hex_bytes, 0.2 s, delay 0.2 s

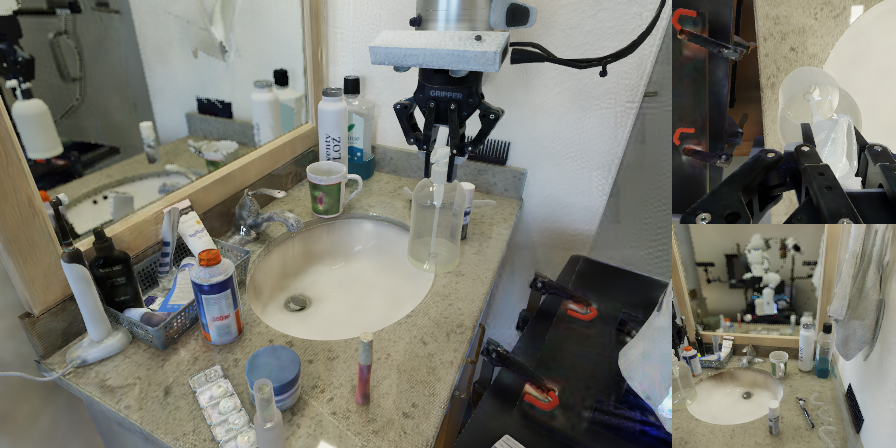R 137 233 534, 2 100 -2, -85 3 52, 27. Camera 502, -1 51 86, 100 1 0

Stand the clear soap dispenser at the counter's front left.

A8C7C17E78037FA874FFE
